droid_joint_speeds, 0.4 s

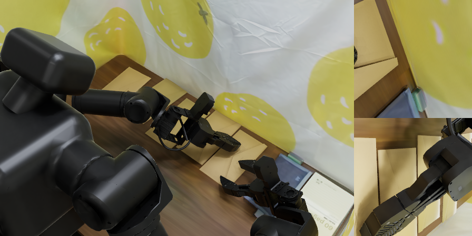R joints 6 -38 -6 -89 -11 -6 79, 409 -243 32, 21 84 -50, 98 -19 9, 71. L joints -42 12 -65 -86 64 31 29, 504 -194 21, 57 -56 -60, -58 -79 18, 0. Camera -218 -544 1056, 51 41 -76, 63 -78 0

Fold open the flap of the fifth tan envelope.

[0.32, 0.03, -0.20, -0.45, 0.03, 0.30, -0.34, 0.35, -0.01, 0.00, -0.01, 0.00, 0.01, -0.01, 0.01, 1.00]
